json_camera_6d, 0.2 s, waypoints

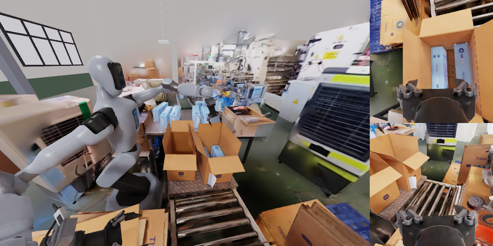R -140 364 386, 69 33 65, 53 39 -76, 90. L 278 16 995, 32 90 29, -94 33 4, 89. Camera 682, 0 -88 -47
{"right": {"position": [-0.140, 0.364, 0.386], "rotation": [0.503, -0.860, -0.089, 0.526, 0.387, -0.757], "gripper": 0.090}, "left": {"position": [0.278, 0.016, 0.995], "rotation": [0.054, 0.284, -0.957, -0.944, 0.326, 0.044], "gripper": 0.089}}

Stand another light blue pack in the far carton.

{"right": {"position": [-0.140, 0.364, 0.386], "rotation": [0.503, -0.860, -0.089, 0.526, 0.387, -0.757], "gripper": 0.090}, "left": {"position": [0.275, 0.010, 1.004], "rotation": [0.054, 0.284, -0.957, -0.943, 0.331, 0.045], "gripper": 0.090}}
